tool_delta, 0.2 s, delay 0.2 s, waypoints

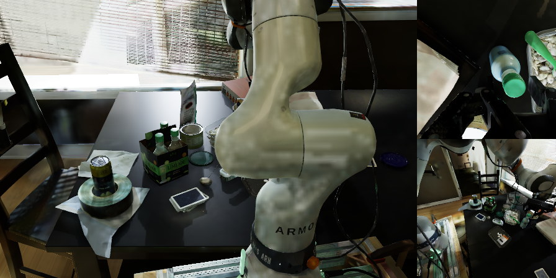R 193 617 1221, 0 100 -2, -82 -1 -57, 50. Camera 772, -1 53 85, 100 1 0

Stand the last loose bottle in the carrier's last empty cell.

R495496506501498499450
